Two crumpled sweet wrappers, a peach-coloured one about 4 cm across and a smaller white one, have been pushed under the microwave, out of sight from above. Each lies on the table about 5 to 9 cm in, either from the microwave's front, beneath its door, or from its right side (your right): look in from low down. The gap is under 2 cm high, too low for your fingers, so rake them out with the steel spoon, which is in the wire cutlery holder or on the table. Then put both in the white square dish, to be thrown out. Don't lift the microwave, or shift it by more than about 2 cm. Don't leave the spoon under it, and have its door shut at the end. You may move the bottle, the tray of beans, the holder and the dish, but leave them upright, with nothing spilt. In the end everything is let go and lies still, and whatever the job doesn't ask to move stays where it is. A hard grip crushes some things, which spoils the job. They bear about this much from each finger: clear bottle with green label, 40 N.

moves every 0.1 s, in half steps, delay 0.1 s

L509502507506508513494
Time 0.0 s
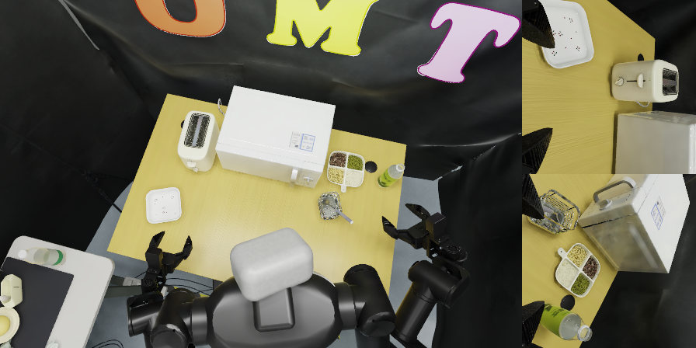C572 R613788316465561571589499545093e588768204 L418818300515554583598500482092e441754172

L520506515515516526494
L538514519522524537486e452484498
L546520522527530544488e431488505
L556524521526534548482
L551526525526532548487
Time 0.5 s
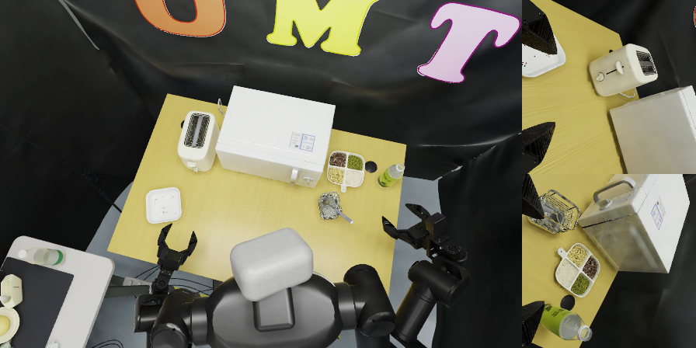C572 R613788316465561571589499545093e588768204 L424818306515542589588536469078e433753172

L551518529528532548483e451522536
L547518530528532548488e451522540
L549518528528534548483
L545518530528532550487
L543516530528530550482
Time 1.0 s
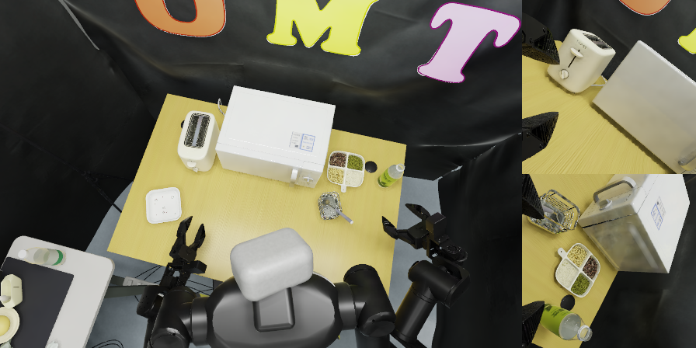C572 R613788316465561571589499545093e588768204 L436822313526527593550578463055e423759182

L544512532528532548487
L544512532530532548482
L542510532530532548487
L545514530528530550482
L542512533530530550488
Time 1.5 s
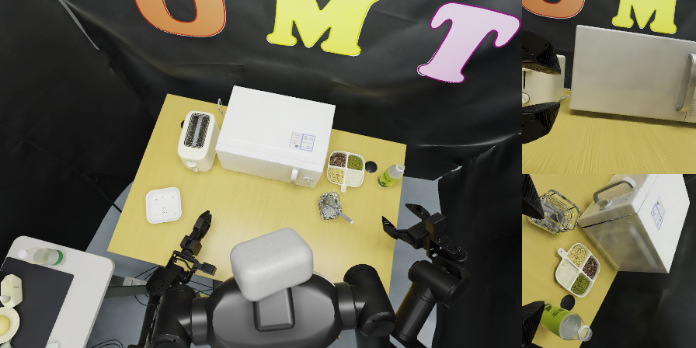C572 R613788316465561571589499545093e588768204 L447826320542518589500598481031e417765193

L544512532530532548483
L542512532528530548488
L539516527527528544487
L539522525525528541492
L530542522520522533489
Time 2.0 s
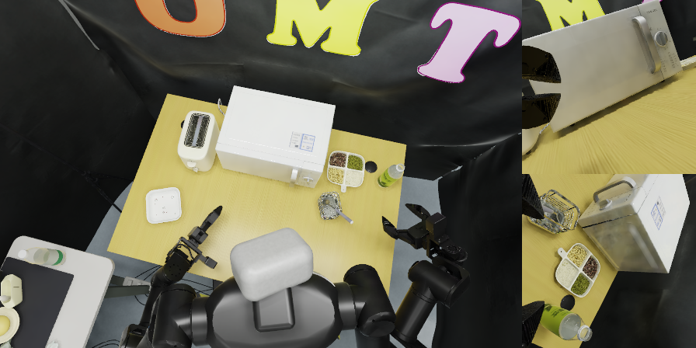C572 R613788316465561571589499545093e588768204 L458830327557518580456589512009e414769205

L524556517515516524493
L513560508507506511500
L508550503
L502528500
L502508502
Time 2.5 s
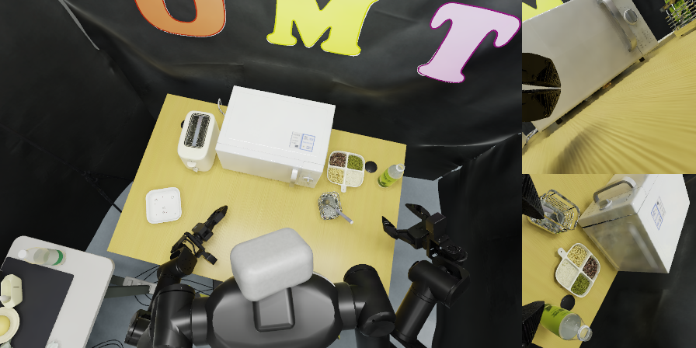C572 R613788316465561571589499545093e587768204 L461842329562519576446580524000e417774214

hold
hold
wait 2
R492518487509498505500
R481534471519494512500
R472566446529492524500e443476440
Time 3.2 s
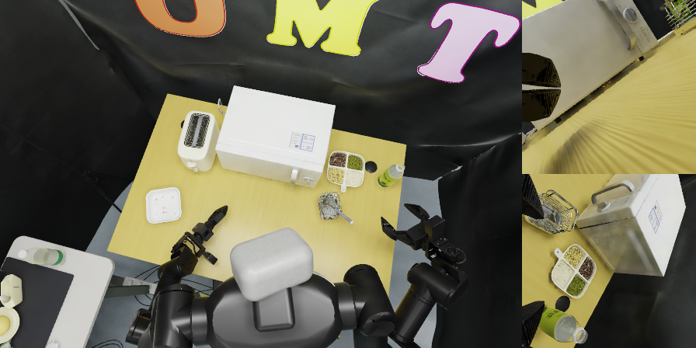C572 R611789315462556574588498547093e584768203 L461842330562519576446580524000e417774215

R466582437539490527500e476454431
R460604431536492531500
R453610438536490533500
R446606465534490531500e500546564
R445598491535490529500e516558599
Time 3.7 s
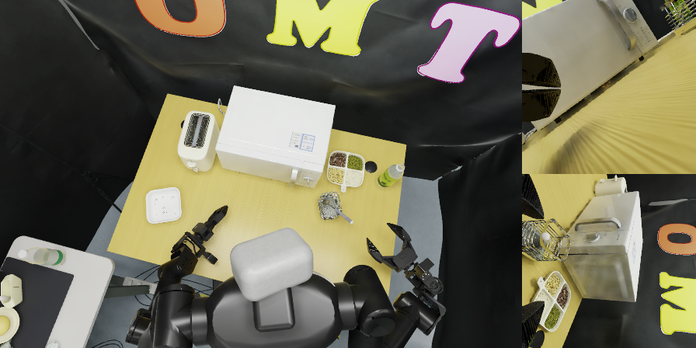C572 R601809302445517582583498556093e577767199 L461842330562519576446580524000e417774215

R454580498527490524500
R465560506520494519500
R487528508511498507500
R497510510e512504518
R504498502e512496498
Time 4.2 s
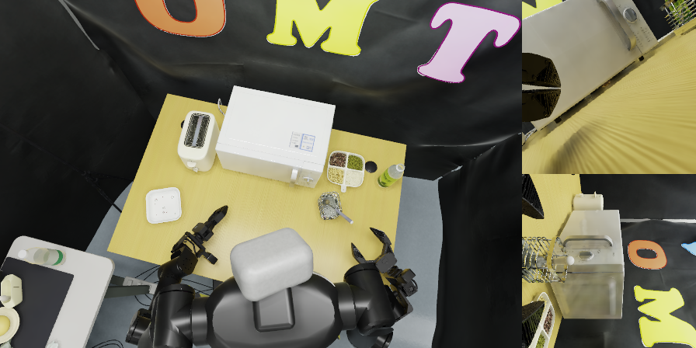C572 R592823301439493579579499561093e579777219 L461842330562519576446580524000e417774215

hold
hold
hold
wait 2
R493500509500502500483
R483500520500502500483
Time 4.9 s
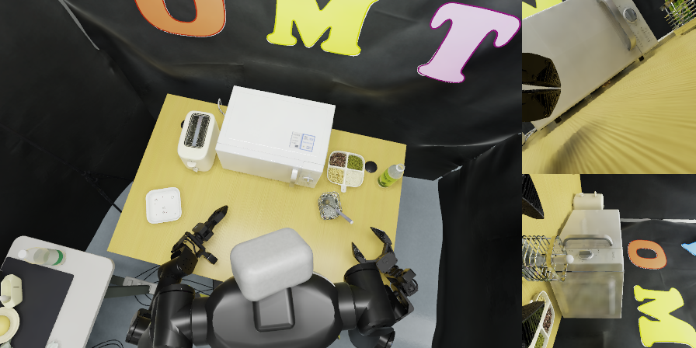C572 R593823301440493580580498560091e580777218 L461842330562519576446580524000e417774215

R470500529500500502460
R465498536500500502465e507494491
R465496540500500500461e515492490
R462500532498496500475
R471500525500496500480
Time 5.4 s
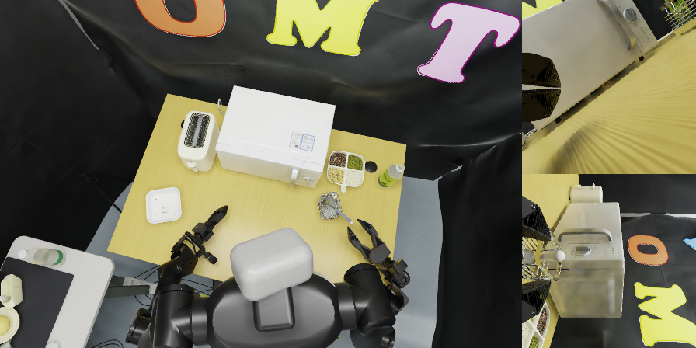C572 R586823310441494580581499559042e580776217 L461842330562519576446580524000e417774215

R479498522502498500489
R488498513500500500469e517494496
R493498505500500500472e519492492
R495502495500498500482
R496502498500500500488
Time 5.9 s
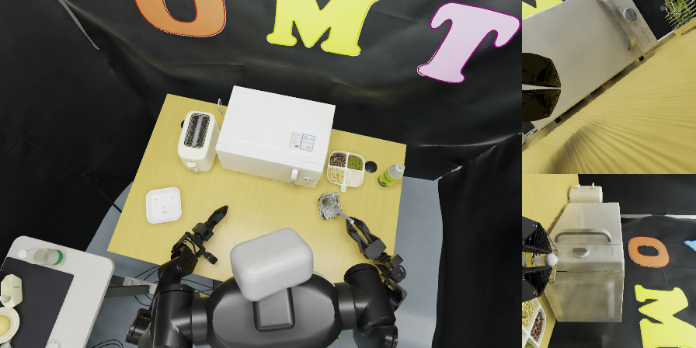C572 R583822313440493580580499560014e582776217 L461842330562519576446580524000e417774215

R496502500500500500488
R496502500500500500488
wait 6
R503494494
R507484491
R516460484
R525438479e544456437
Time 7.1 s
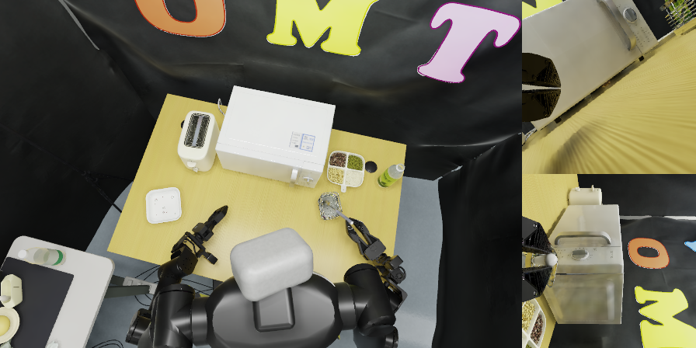C572 R583819311440493580580500560014e584773212 L461842330562519576446580524000e417774215

R528418473e556440424
R516414468
R516406470
R522402470502500496490
R499420478506502468490e532420435
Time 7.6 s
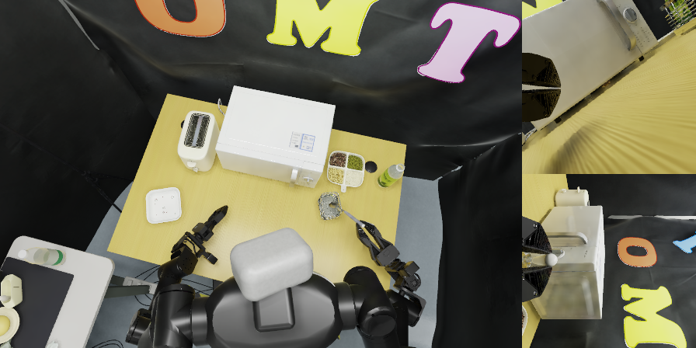C572 R588800305440493580580499560014e590760197 L461842330562519576446580524000e417774215

R476440485507506442490e518416434
R457458489509504431490
R454466494511506427490
R454470498511506427490e450446445
R456470500511504427490e446442449
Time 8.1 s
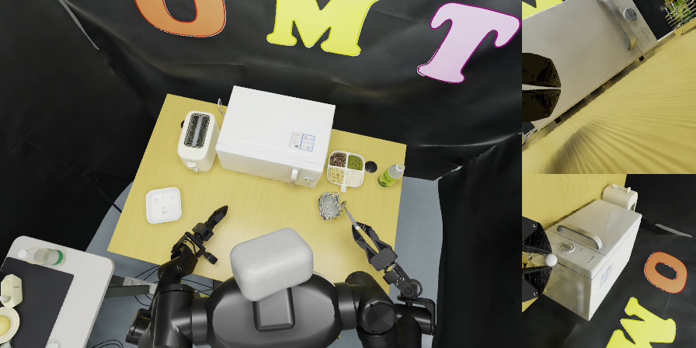C572 R580791303448520583569453555014e587745182 L461842330562519576446580524000e417774215

R450480496511492425490
R450484498511486427490
R450496500511476431490e494462481
R446504495506468434490e519466490
R445518491501456440490
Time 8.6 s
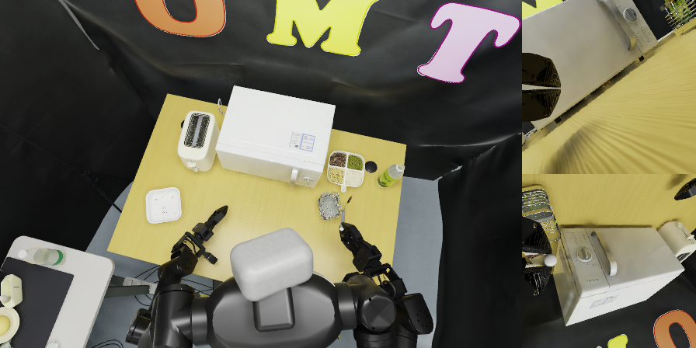C572 R568791301460545580516418554014e580735174 L461842330562519576446580524000e417774215

R444522493499450445490
R450532496497446447490e608498540
R450532496494442451490e626504560
R445538487490440450490
R446536495494440453490
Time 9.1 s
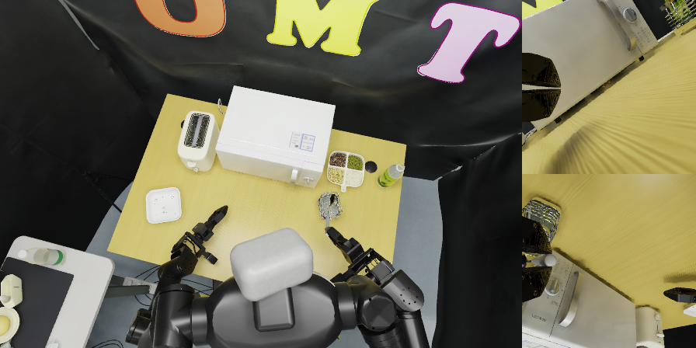C572 R557802298458571556450430551014e600736184 L461842330562519576446580524000e417774215

R442536497494440455490
R442538497494440453490
R425544503496440451490
R412552509498442451490
R391554521505454462490
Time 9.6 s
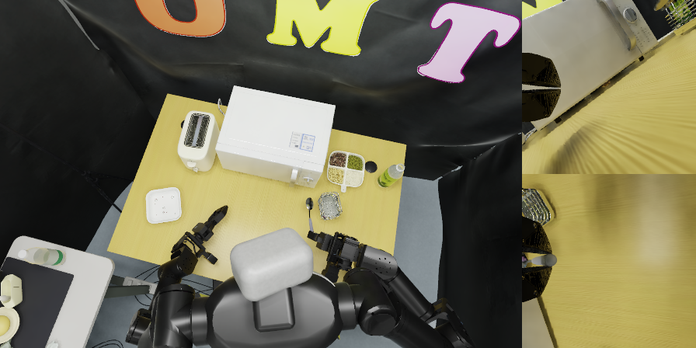C572 R544816296475592531407468518014e618751216 L461842330562519576446580524000e417774215

R377556535511466473490
R366552540514482486490
R372548542517492492490
R382552540517496492490
R392556541517500490490
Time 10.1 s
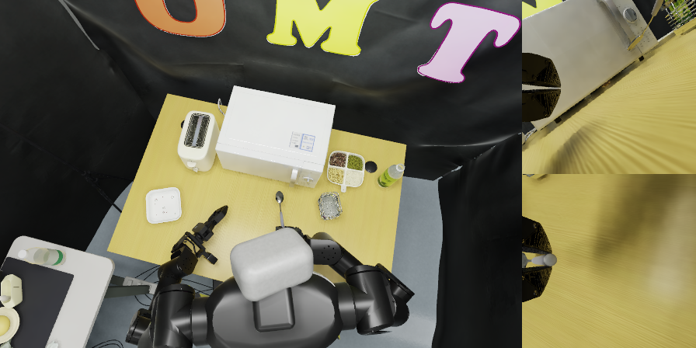C572 R517831306489592538401489498014e595775239 L461842330562519576446580524000e417774215

R412556545516504486490
R428558547512508483490
R455542541507508491490e442510543
R472526529502506498490e477502539
R494510519
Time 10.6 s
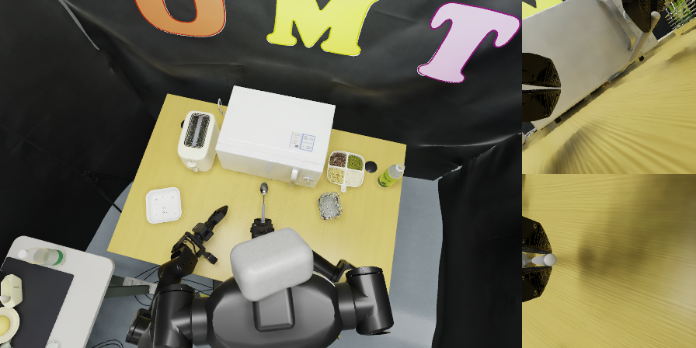C572 R500844316502588548400500504014e573782246 L461842330562519576446580524000e417774215

R495500505
R496498501
R498498502
R498498502
R498498502
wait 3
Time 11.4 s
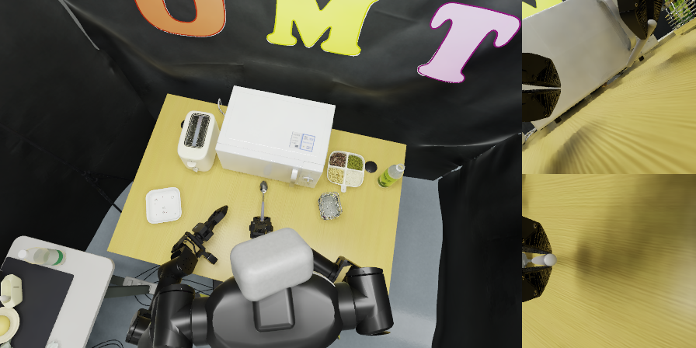C572 R499845318502588548400500504014e572782249 L461842330562519576446580524000e417774215

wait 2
R500504512
R503508527
R504510545502502498490
R503510557506502499490
R502516561512500500490e506492545
R505524559516500498490e511492542
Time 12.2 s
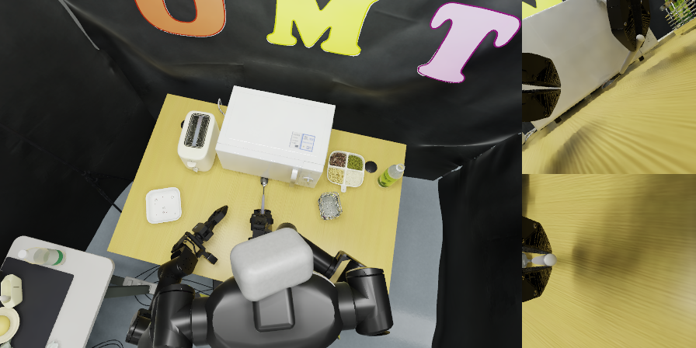C572 R499847328502586551400499505014e571781253 L461842330562519576446580524000e417774215

R507528555519498496490
R503526555517498496490
R505520553512500498490
R501512553508500499490
R502506547e495490540
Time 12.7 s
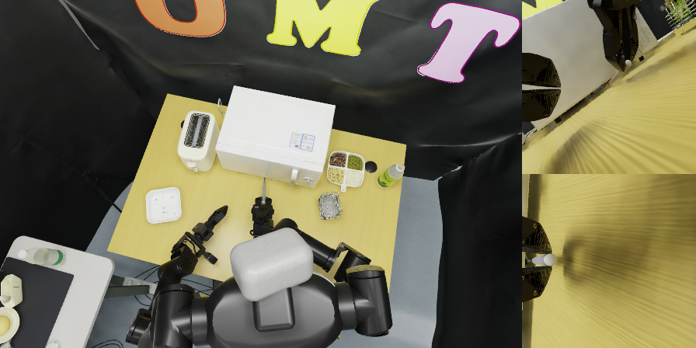C572 R500852342503578562400500505014e571780261 L461842330562519576446580524000e417774215

R502500547e497488544
R494498535502494498490
R483500524500490498490
R491502509500476498490
R505498505500466500490
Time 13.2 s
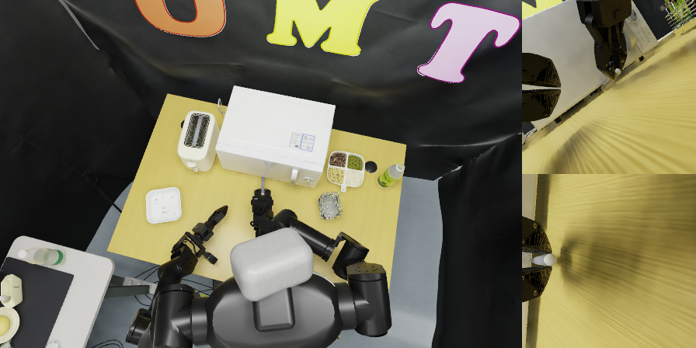C572 R497852351497577563400499496014e572777269 L461842330562519576446580524000e417774215

R526502503500462498490e575474530
R524498505502462498490e570470533
R519498506502462498490
R511500505500462498490
R495498505500466498490
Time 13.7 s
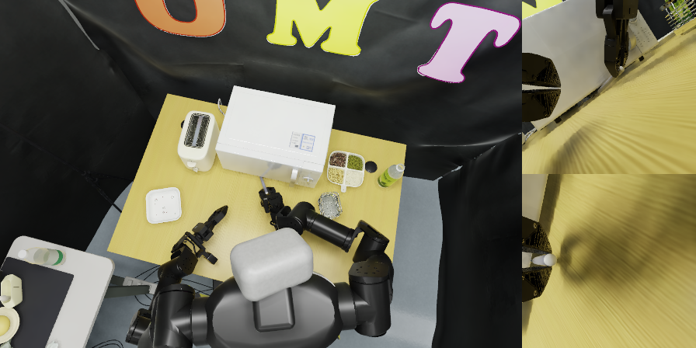C572 R502853352478577559406499465014e585771275 L461842330562519576446580524000e417774215

R481498504502468498490
R482500496500466498490
R499504490500464498490
R505502491502464498490 L493486505492498501500
R506502487500462498490 L486470512482494500500
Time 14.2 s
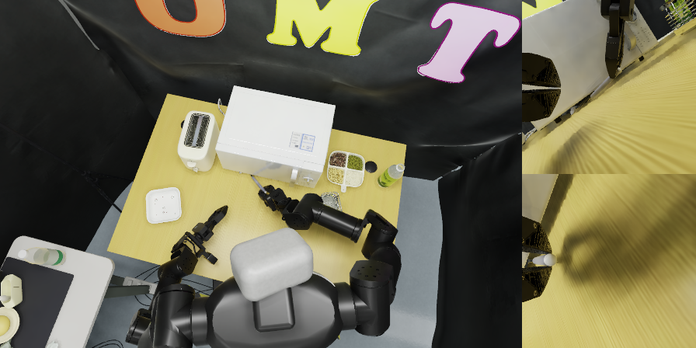C572 R499852351460577550422499438014e591765281 L462842330561520576446581522000e416774214

R493500473500474498490 L477452523470490498500
R486500464502490496490 L472448527460486497500
R473504444 L478456530460486499500
R473506442 L482472528460484499500
R473504444 L488484529458484499500
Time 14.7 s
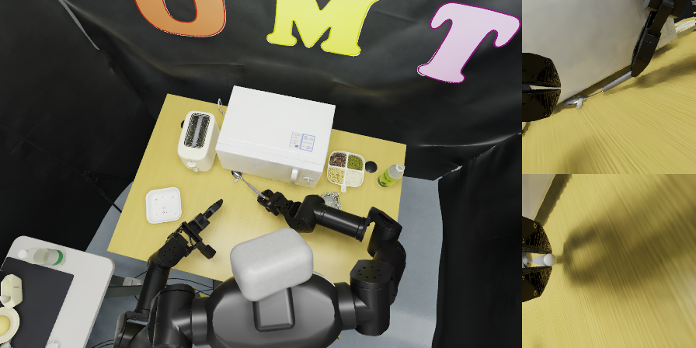C572 R496852343454577544431501427014e594763282 L456835335553545572447584487000e410770213

R473504444 L492490531460484497500
R485478460496500500490 L494490532460484497500
R497452473496504500490 L494496530458484497500
R522452470498528498490 L492496531458484497514
R539470444495548495490 L494498530458484497505
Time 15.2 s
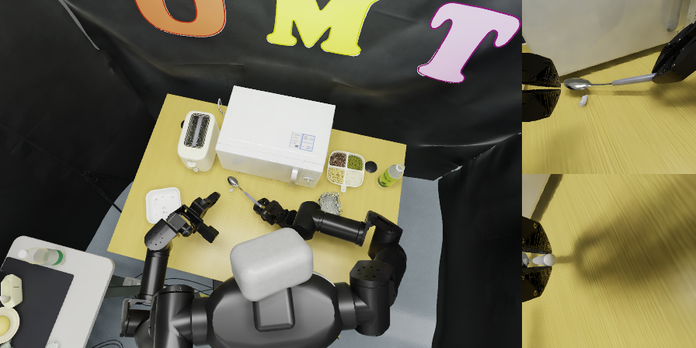C572 R493846334457578546428501431014e595765279 L454835341544570556454571447001e413773224

R539494416488554497490 L500500528458484497505
R536498424488554499490 L504504529458484497500
R526500437488554500490 L511506528458484497508
R521502446488554500490e463540423 L513506528458482497508
R511502457490552501490e450538429 L521510525458482495519
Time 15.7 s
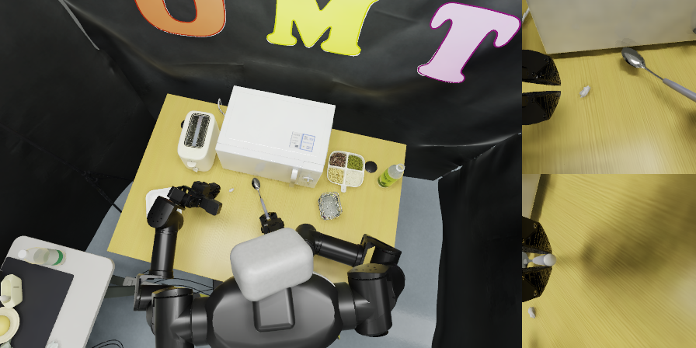C572 R504843320485583554404500473014e593773263 L454837346539587530466543417007e420776243

R509504463488552500490 L525514523458484495515
R510506471488552500490 L530518522456484497526
R507508477490550501490 L532518522454484496520
R503516494492536499490 L528514518464488498522e516462585
R497522512494522499490 L520512515474490499513e504462565
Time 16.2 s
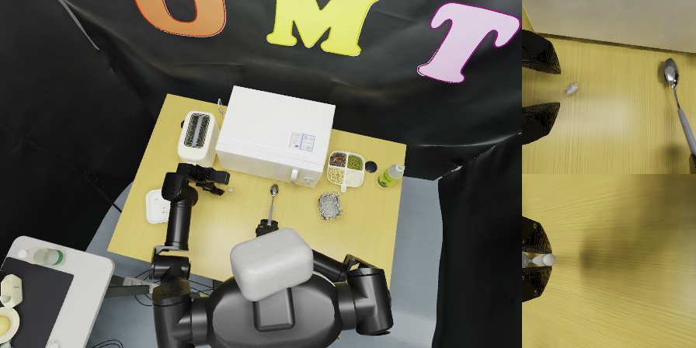C572 R506843314508587549402499518014e580780250 L460841351540592500481508402037e429772264

R500514514498510498490 L501510506488496502508
R501504506 L498504502
hold
hold
hold
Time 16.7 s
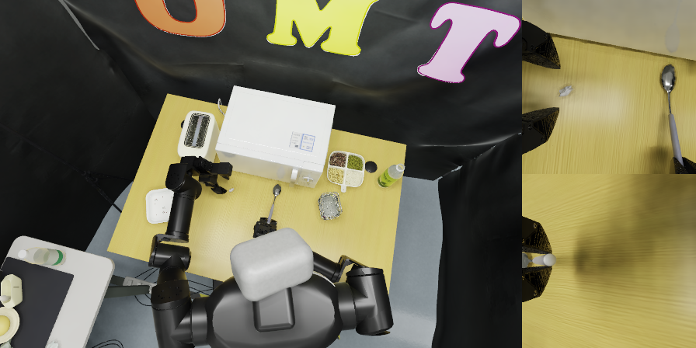C572 R506846316512588546403500525014e576781250 L461842352540591494485500401048e430769271

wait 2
R503500510502500500490 L500508498500490498500
R505500523504500499490 L501516494500478496500
R513504544506500499490 L501530488499466492500
R517508559508500499490 L503536488499458490500e498528449
R521518561513502496490 L509544491499466492500e500518464
R519524559517502494490 L513552492498478498500
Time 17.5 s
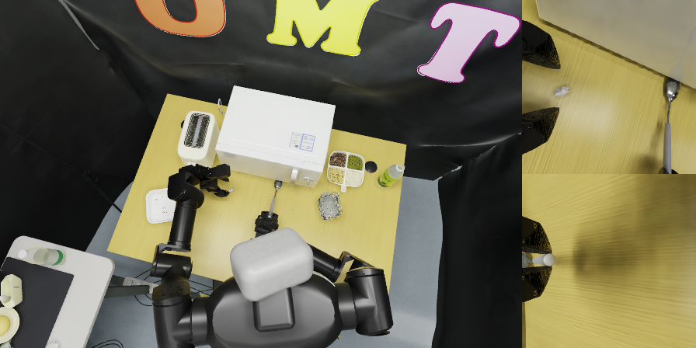C572 R509847326514584553403500525014e575781253 L462850352546589507513501401048e431773264

R516528552517500496490 L517542494498490498500
R515526554517500496490e497496524 L517532494
R517520555513500496490e498494532 L506514499500500500460
R517512557509498495490 L504504500500500500460e485494504
R518504553506500497490 L502500500500500500462e481494504
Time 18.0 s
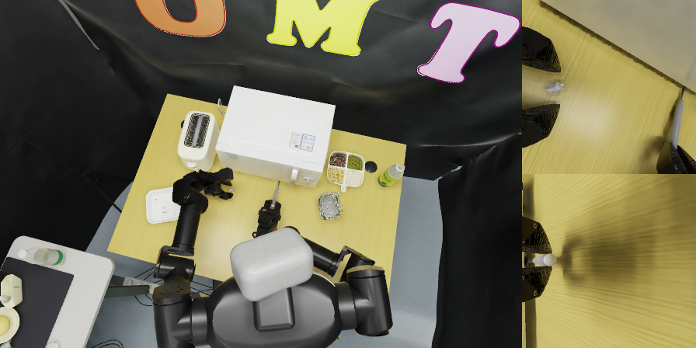C572 R512853338516577562403500525014e574780258 L465856351547588508517500402029e433774263

R514500548 L492500499500500504480
R509498537 L494500501500500502489
R506498531 L496500501500500500489
R504500517 L500500500500500500489
R501500506e504496513
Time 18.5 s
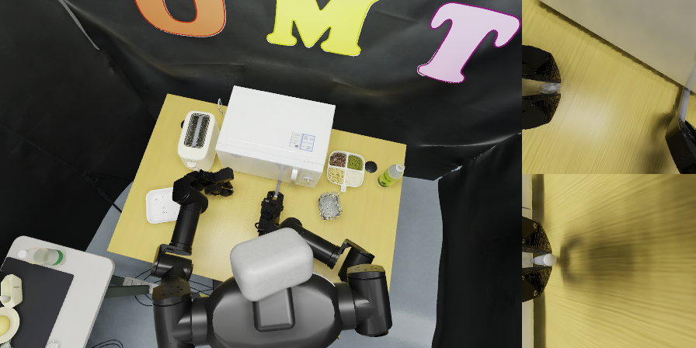C572 R515853348517575563403501526014e574779263 L465856351546588508517500401012e431773263

Re505496509
hold
hold
hold
hold
hold
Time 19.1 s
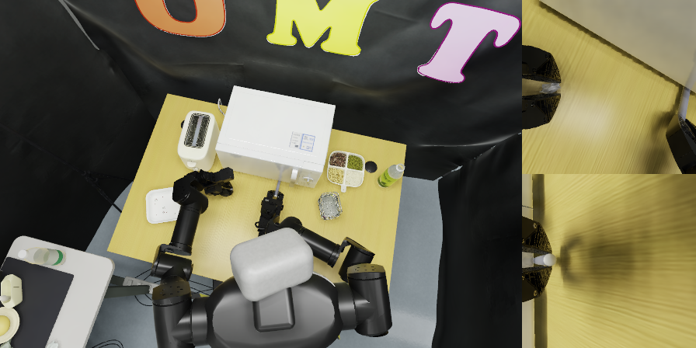C572 R515853348517575563403500525014e574779264 L465856351546588508517500401012e430773263

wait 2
R494500501 L494480499
R486500502 L488460497
R473498505500490502490 L459446493500494498490
R465498508500478502490 L433442488502490498490
R473498509500470500490 L402464482502484498490
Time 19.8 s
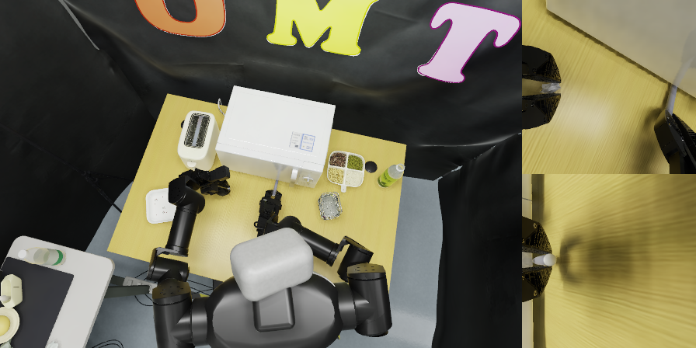C572 R511853349512576564402500518014e575778266 L458846349547588509520500402012e425773258

R479498507500466500490 L392486476502480498490
R483498508500464500490 L381500471500478498490
R479496509500464500490e534478532 L382500473500478496490e449488455
R479496507502464498490 L378500473500478498490
R479496505502464498490 L376502472500478500490
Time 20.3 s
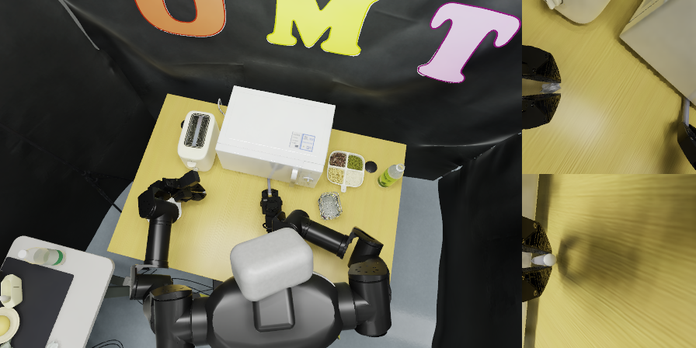C572 R505853351491576565401500487014e583774272 L431844343547586519537500407012e414772247

R485498494500464500490 L381502471500478498490
R485496490500464500490 L381502471500476496490
R490498485502464498490 L385508471500478498490
R488496482502464500490 L390514474500480498490
R490498481500464500490 L424532480500488498490
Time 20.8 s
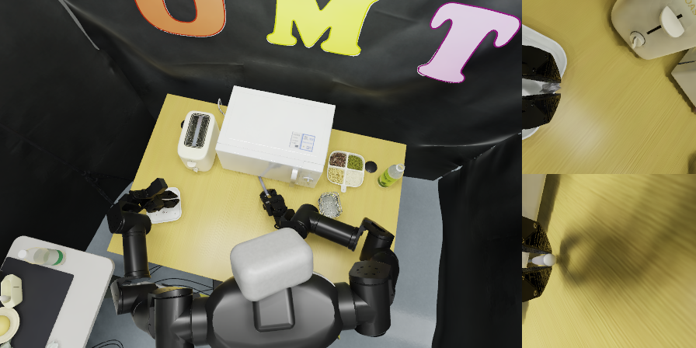C572 R502853348473576559409500459014e590769277 L405845338545585527552500415012e407769242

R492496483500464500490 L451548486500492500490
R491496479500466498490 L479546491
R489498474502470498490 L489536495
R480498465502484500490 L498520500
R477500457 L502508500
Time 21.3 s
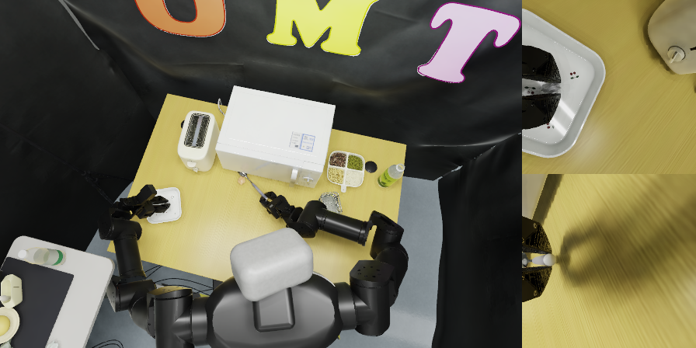C572 R500853343458576550424501435014e596764280 L395854335543585530556500417012e405767244

R484498450498498500490 L504502500
R497494447496498500490 L504502499
R521484458 L504502499
R532476466496498498490 L504502499
R522466483
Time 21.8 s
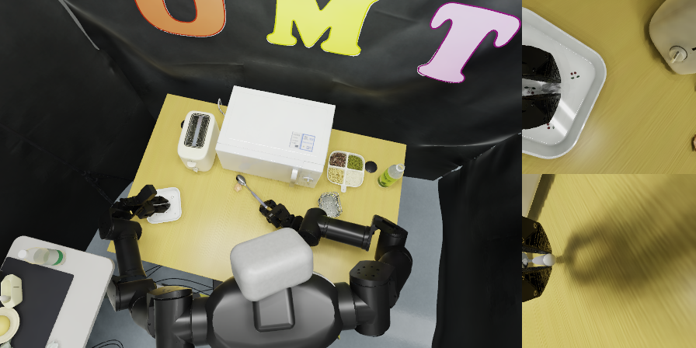C572 R500851333458577548425501434014e599763277 L396854335544585530556500417012e405767245

R504458497502500502490
R496470503
R498490500
hold
hold
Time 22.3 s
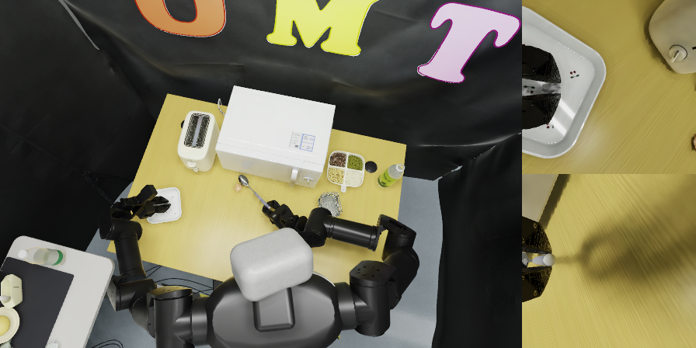C572 R502845332458577549425501434014e605760276 L396854335544585530556500417012e405767244

R519506494503500504490 L500500500500500500516
R537512491507500507490 L500500500500500500516
R574530475511500509490 L498480500500500500513
R587534467514498514490 L496462498500500500506
R585552464509500507490 L516440504
R564556470505500505490 L537428507
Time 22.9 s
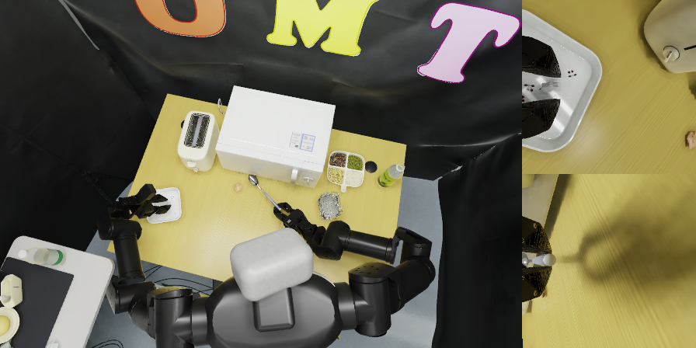C572 R516848330451566557425500434014e614757268 L397849335544585529556499417026e405768242

R528538483 L578448518
R516534488 L608476524
R496512498500500500518 L628494524
R495504495500500500518 L628496524500500498500
R501482492500500500515 L626498524500500498509
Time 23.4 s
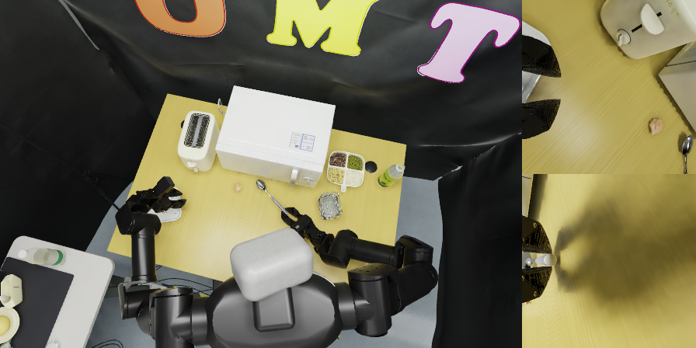C572 R522855328450564558424501435020e616757263 L418841339543585530557500418026e412773238

R503464488498498500506 L628498526502500498509
R510440483498498500508 L626500528502500500517
R514418484502500500507 L628504526500502500513
R521412474502500502520 L630506526500502498521
R525414465500500502517 L626508526502500498516
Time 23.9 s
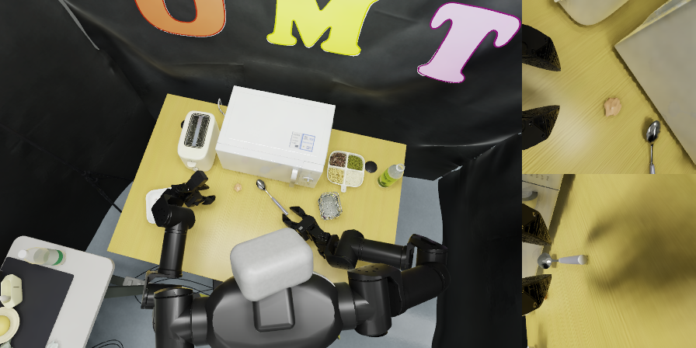C572 R525842324450564558425501434037e623749262 L448842345542585530559500419045e425778242

R524432469500500500521 L602508519502500498516e531504524
R515446474498498500514 L579506512500502498510e515498524
R508474485498498500508 L533504506500502502506
R502490496e503496490 L512502503
hold
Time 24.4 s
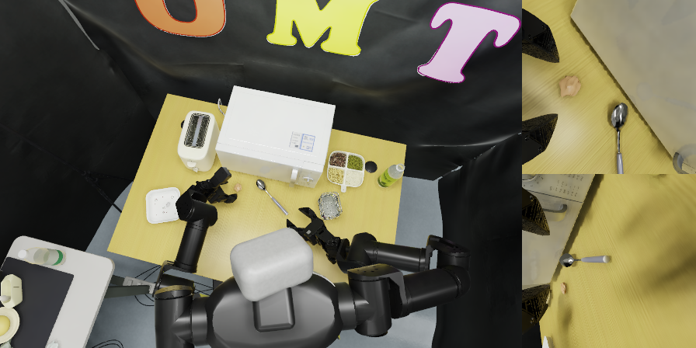C572 R529829319450564558425500434060e630737260 L467843349543585531559500419063e432779247

R499502496
R497502496
R497502496
hold
hold
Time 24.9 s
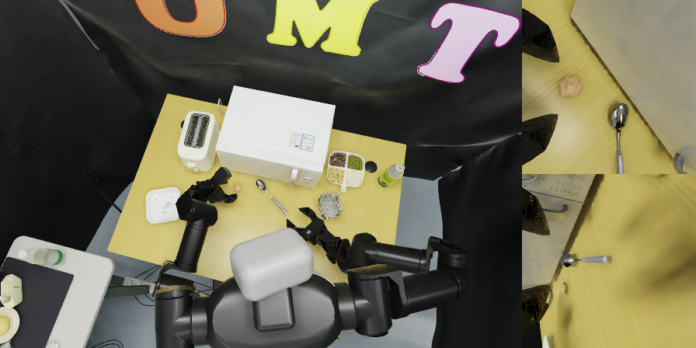C572 R529829319450564558425500434060e630738259 L467843349543585531559500419063e433779247

L507520507
L514538516
L524550517
L528552520e506492531
L522542515e499492528
L511530509
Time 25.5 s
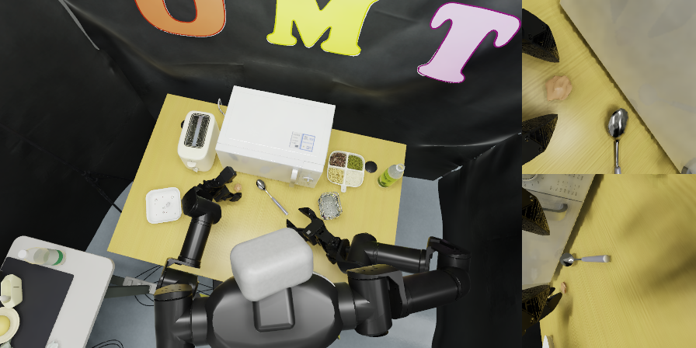C572 R529829318449564557425500434060e630738259 L471853353543584532559500419063e435779251

L503514504500500500460
L506504501498500500460
L504498500500502500460
L504498500500502500478
L502500498500500498484
